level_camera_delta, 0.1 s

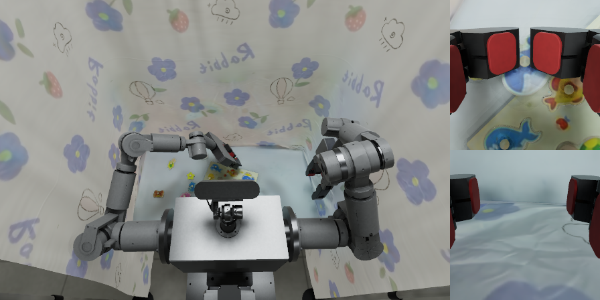R 416 1089 509, -1 100 2, -4 -2 100, 106. L 32 1198 733, 39 88 27, 45 7 -89, 2. Camera 1245, -2 83 55, 100 2 0

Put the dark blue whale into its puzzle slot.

R500500500500500500500 L578506411490521500498
